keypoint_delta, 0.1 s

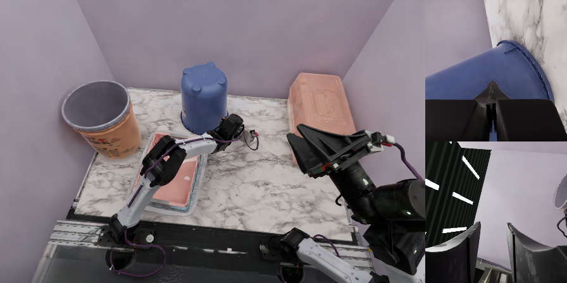R 176 356 249, -49 -29 82, -15 96 25, 37. L 84 841 665, 29 46 84, -18 89 -42, 0. Camera 939, 2 84 54, 100 -2 0

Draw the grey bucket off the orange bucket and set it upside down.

R500500500500505502501496499 L499485499502496504501495503
